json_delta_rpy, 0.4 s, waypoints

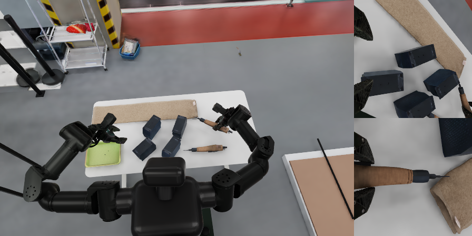R 538 -335 56, 20 36 -91, 86 -52 -2, 42. L 415 254 253, 35 -44 -83, -79 -62 0, 69. Camera -157 -48 1408, 50 -2 -87, -6 -100 -2

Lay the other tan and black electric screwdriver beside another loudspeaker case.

{"right": {"position": {"x": -8.2, "y": 5.3, "z": 0.2}, "rotation": {"roll": -0.7, "pitch": -0.5, "yaw": 16.9}, "grip": 0.00}, "left": {"position": {"x": -0.2, "y": 0.2, "z": -0.2}, "rotation": {"roll": 0.0, "pitch": 0.0, "yaw": -0.1}}}
